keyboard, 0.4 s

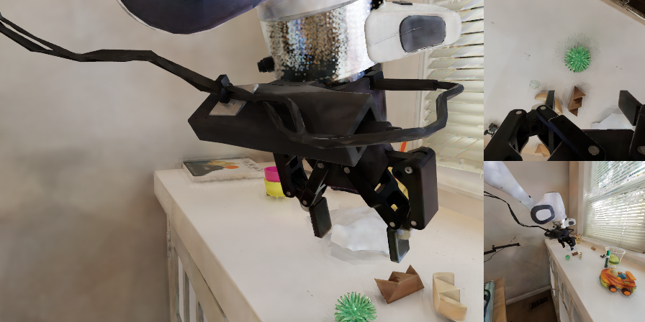R 110 151 367, 25 94 23, -70 1 72, 76. Camera 238, 0 20 98, 100 0 0

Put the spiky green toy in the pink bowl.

> f27 s3
